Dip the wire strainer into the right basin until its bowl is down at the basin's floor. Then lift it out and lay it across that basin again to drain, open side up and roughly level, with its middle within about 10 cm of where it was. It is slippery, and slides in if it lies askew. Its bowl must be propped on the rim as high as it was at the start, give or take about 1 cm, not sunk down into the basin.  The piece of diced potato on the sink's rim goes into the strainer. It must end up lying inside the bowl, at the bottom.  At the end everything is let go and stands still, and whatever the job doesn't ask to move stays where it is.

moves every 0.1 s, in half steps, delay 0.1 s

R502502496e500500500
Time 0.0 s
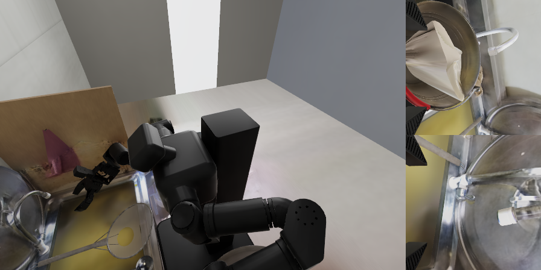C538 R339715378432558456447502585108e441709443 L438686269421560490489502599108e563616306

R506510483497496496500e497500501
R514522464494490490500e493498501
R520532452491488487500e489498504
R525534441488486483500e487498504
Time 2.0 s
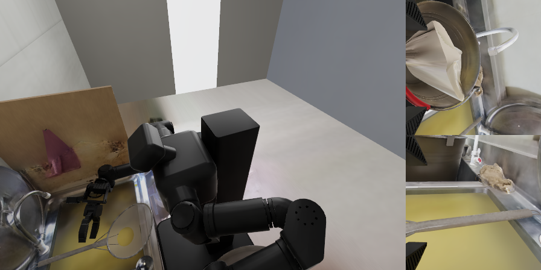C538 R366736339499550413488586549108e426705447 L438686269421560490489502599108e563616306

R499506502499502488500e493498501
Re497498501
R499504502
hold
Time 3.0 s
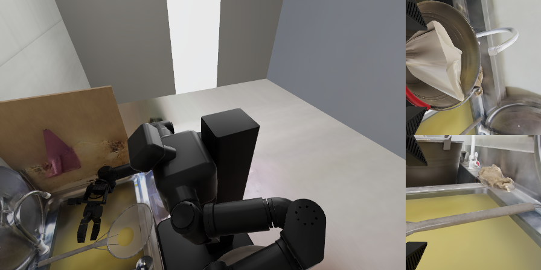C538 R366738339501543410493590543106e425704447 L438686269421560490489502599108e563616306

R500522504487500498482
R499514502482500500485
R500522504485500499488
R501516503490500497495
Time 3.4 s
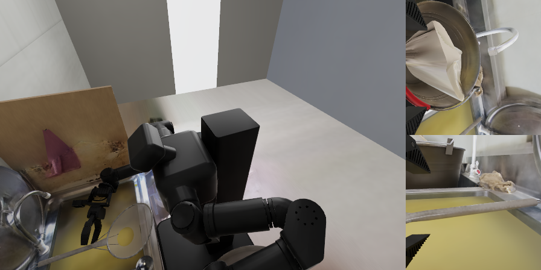C538 R366741339502532405494595532089e426704448 L438686269421560490489502599108e563616306

R502516501490498497475
R500514500487498500476
R499518502487500500481
R500516500489500499493
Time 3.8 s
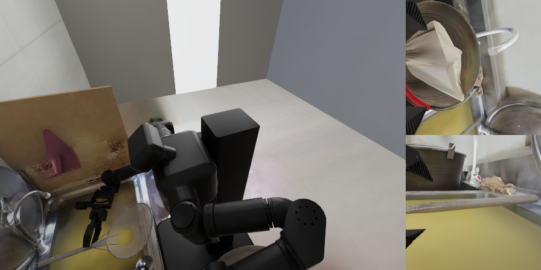C538 R366744339503523403494597523067e425704448 L438686269421560490489502599108e563616306

R502510501495500497460
R499502502498500499460
R500500500500500500460
R500500500500500500464
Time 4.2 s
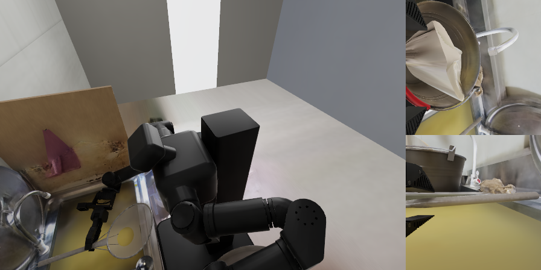C538 R366745339503519402495598519025e424704448 L438686269421560490489502599108e563616306

R500500500500500500475
R500504500502500501486
R500502500502500501486
R500502500500500500486
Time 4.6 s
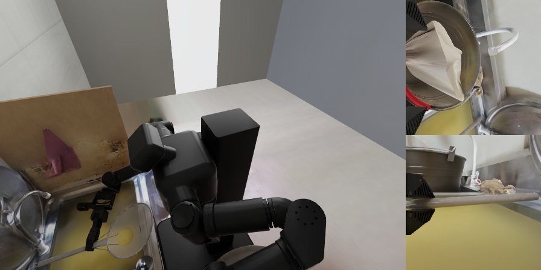C538 R366745339503519402495598519015e424704448 L438686269421560490489502599108e563616306

hold
hold
hold
hold
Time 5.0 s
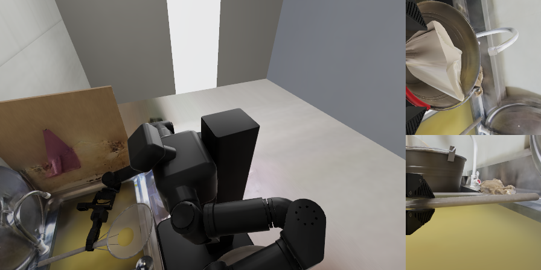C538 R366745339503519402495598519015e425704448 L438686269421560490489502599108e563616306

R512492506502500496490
R528480512504500493490
R543464517499500497490
R546454516495500506490
R527430500491498518490
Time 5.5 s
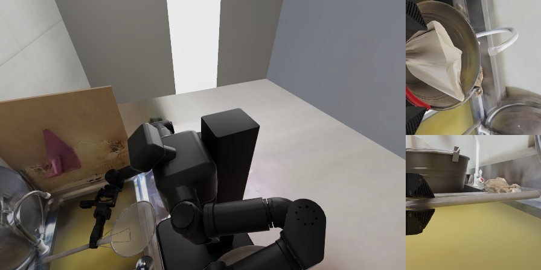C538 R372742342503522402496598521016e429705451 L438686269421560490489502599108e563616306

R510410485490494529490
R498392477490492533490
R498386477491492531490
R496384478494494529490
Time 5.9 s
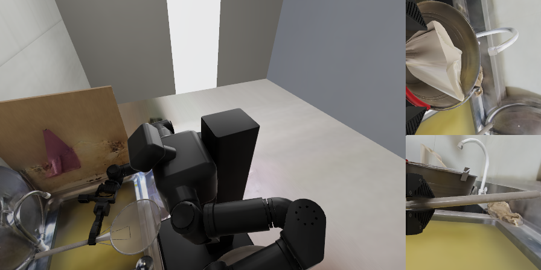C538 R374727339503519402478596517016e432705453 L438686269421560490489502599108e563616306

R494382477498494526490
R489382477500496527490
R486382475498498530490
R482398473494498533490
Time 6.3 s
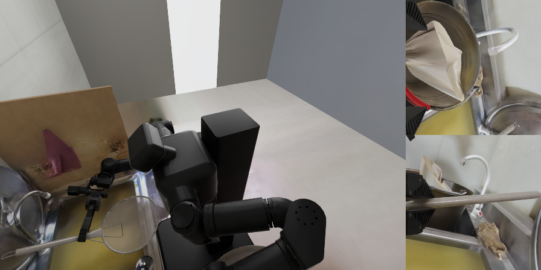C538 R373708335502521402461590518016e428704452 L438686269421560490489502599108e563616306

R480414472492496534490
R475442474489496535490
R474460476487496534490
R469482482486500531490
